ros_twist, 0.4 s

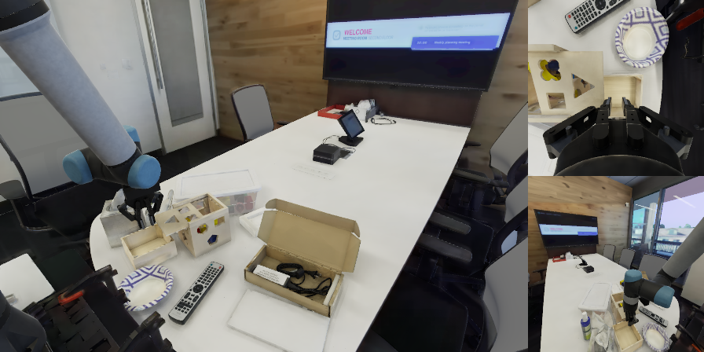R 394 244 138, 0 -1 -100, -97 23 0, 22. Camera 84 -487 650, 69 56 -46, 62 -78 -2

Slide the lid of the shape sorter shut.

twist: {linear: {x: 0.041, y: -0.018, z: -0.001}, angular: {x: 0.00, y: 0.00, z: 0.00}}
gripper: {position: 0.022}
